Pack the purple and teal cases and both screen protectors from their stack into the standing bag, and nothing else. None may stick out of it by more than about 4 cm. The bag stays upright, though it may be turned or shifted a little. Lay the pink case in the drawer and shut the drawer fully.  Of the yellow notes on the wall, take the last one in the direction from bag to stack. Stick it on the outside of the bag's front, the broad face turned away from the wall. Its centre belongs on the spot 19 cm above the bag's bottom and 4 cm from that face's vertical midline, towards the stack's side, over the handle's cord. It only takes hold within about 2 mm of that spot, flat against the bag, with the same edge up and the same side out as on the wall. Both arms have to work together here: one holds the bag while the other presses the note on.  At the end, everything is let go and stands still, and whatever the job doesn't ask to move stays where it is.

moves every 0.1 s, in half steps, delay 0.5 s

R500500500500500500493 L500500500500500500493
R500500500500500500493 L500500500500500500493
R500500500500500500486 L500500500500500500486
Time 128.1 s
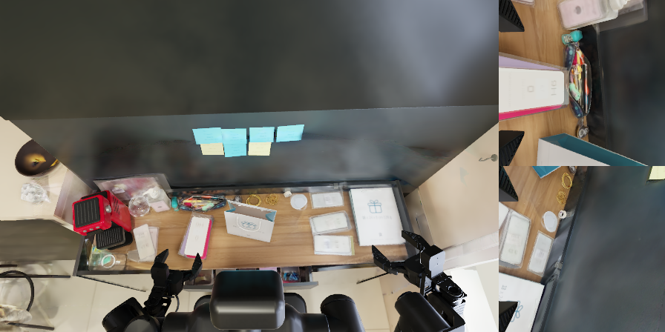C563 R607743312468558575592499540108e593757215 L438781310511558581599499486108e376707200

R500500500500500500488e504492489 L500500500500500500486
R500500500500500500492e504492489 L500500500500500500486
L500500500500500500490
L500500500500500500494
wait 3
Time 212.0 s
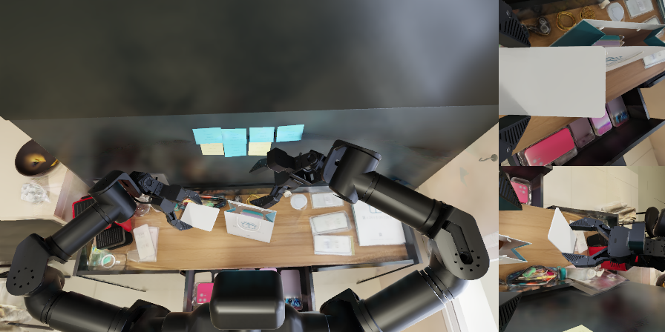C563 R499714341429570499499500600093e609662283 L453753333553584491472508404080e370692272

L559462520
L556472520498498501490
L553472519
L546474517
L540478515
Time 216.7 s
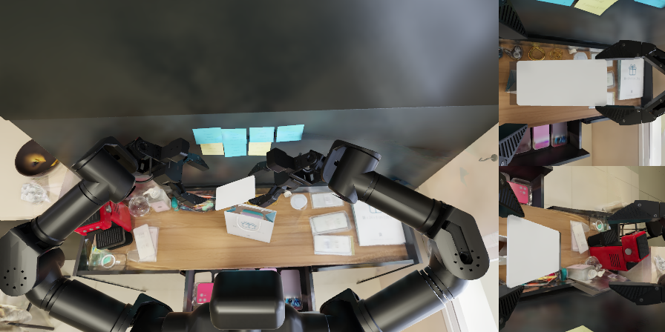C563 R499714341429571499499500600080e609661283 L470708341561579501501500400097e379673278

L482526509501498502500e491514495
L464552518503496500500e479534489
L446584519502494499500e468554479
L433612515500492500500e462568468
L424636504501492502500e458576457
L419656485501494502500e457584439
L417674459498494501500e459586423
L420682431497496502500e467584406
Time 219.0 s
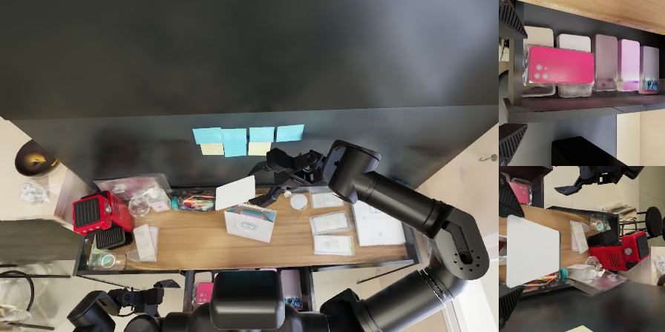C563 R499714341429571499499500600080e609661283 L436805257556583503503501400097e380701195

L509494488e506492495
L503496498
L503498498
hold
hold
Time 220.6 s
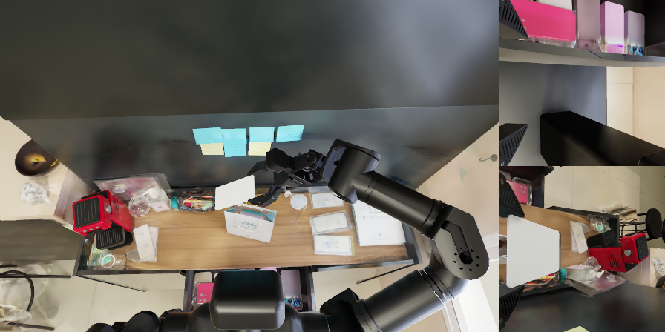C563 R498712341429570498495497600080e607660284 L445801239557582500501500400097e391690184

R486508483534438468490e437474529
R503520488533436461490e433476528
R519528492531438455490e433480525
R534530501529444452490e438484521
R539524510525452455490e442488517
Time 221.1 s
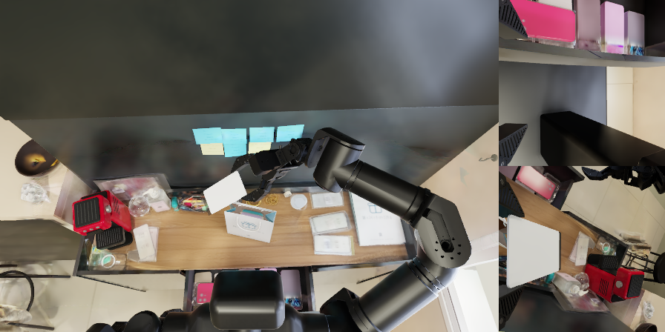C563 R490707339441580489452475584080e596654290 L445801239557582500501500400097e391690184

R538518516520460461490e451490513
R532512518517472469490e463494508
R521508514510484480490e479498506
R507504505502494493490e491500505
hold
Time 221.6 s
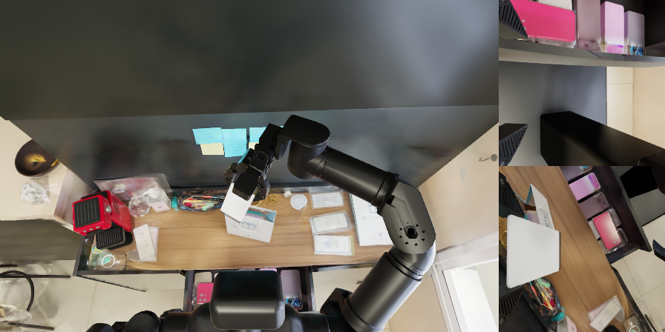C563 R496713338484599494408488538080e581649295 L445801239557582500501500400097e391690184

hold
hold
hold
R500548500499502498490e503514510
R499650493498504497490e510542533
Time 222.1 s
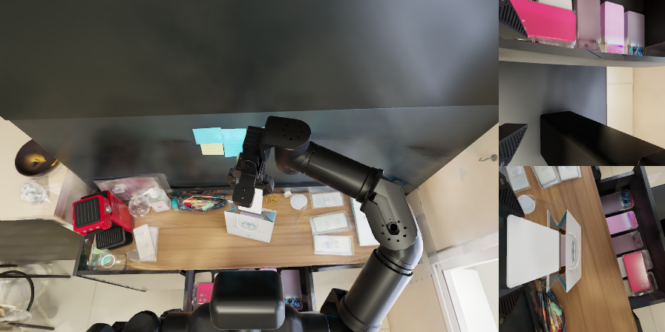C563 R501714340500600500403500524080e575649298 L445801239557582500501500400097e391690184

R499726470496502498490e516568546
R503692455496498498490e512562539
R506588465e508530517
R503518488
hold
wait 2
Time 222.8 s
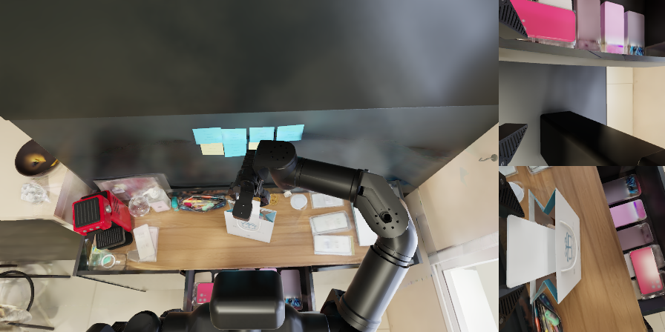C563 R500748338500600501403500525080e576656302 L445801239557582500501500400097e391690184

R499510498 L500500500500500500491
R498520497 L500500500500500500491
R499528496 L500500500500500500482
R502530496 L500500500500500500482
R502528496 L500500500500500500482
R500528497 L500500500500500500482
R500528497 L500510500500500500482
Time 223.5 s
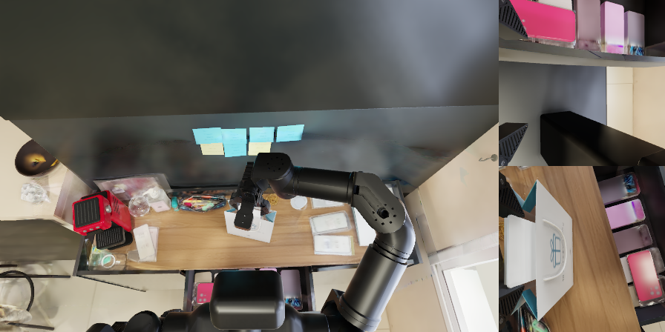C563 R499752336500600501403500525080e577660304 L445801239557582500501500400091e391690184

R502528496 L500520500500500500482
R502528496 L498526501500500500482
R500530497 L497528502500500500482
R500530497 L497528502500498500482
R502528496 L496530501500498500482
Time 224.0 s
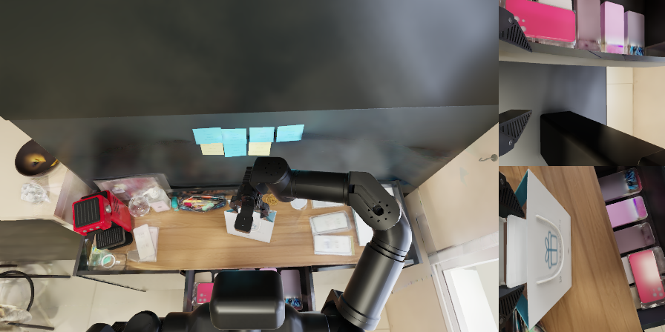C563 R499758336500600501403500525080e576661306 L445801239557582500501500400066e391691184

R502528496 L497530500498500501482
R502528496 L498528501498500501482
R502528496 L500526503500500500482
R500528497 L497528502500500500484
R500518497497498500515 L497528502500500500487
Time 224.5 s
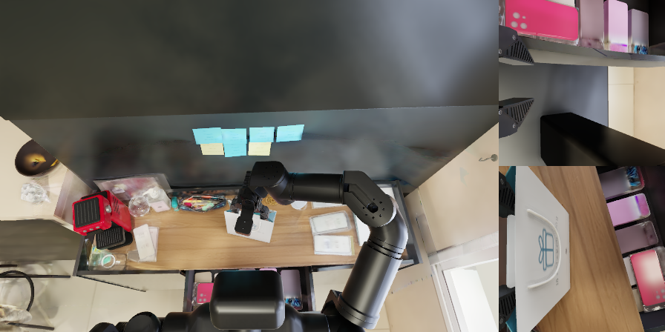C563 R499765336500600501403500525080e575664308 L445807239558581501501500400035e388696186

R502508499500498500515 L496530501501500502490
R501502502500500500512 L497528505501500502493
R502502499500500500506 L499524511
L498518520
L497512525
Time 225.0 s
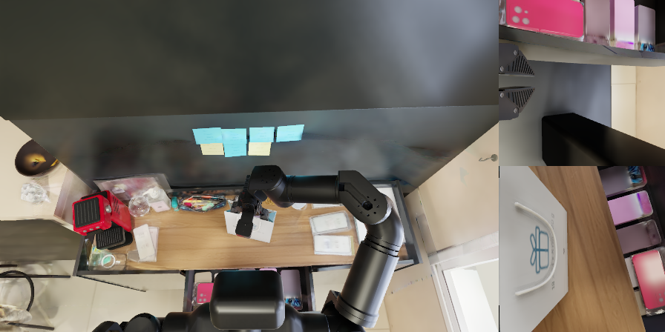C563 R499770335500600500403500525081e574666309 L445813239558581500501500400010e385701188

L497506528
L497504528
L496504531
L496502534
L496502534
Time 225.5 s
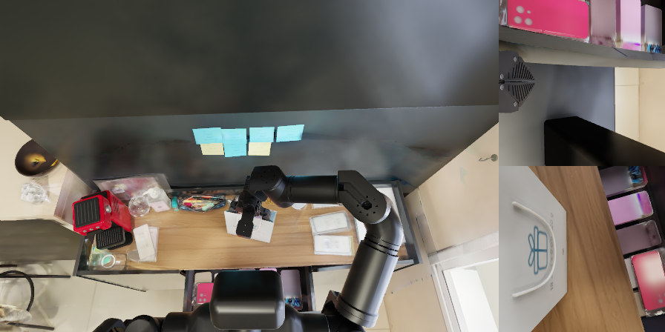C563 R499771336500600500403500524094e574667309 L445819242558582501501501400000e383706191

L498502532
L497500535
L496500534
L498500532
L497500535
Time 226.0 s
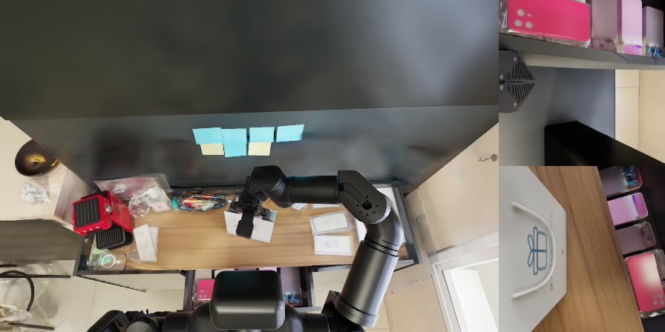C563 R499771335500600500403500524094e574667309 L445819247558582500501500400000e381710194

L497500535
L499500534
L498500532
L498500532
L496500534
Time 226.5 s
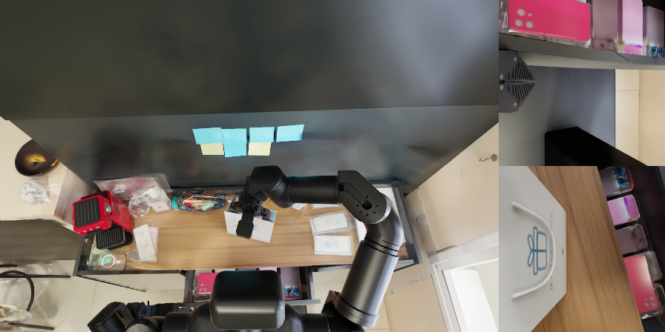C563 R499771335500600500403500524094e574667309 L445819254558582500501499400000e379714198

L496500534
L496502534
L496502534
L496500534
L496500534
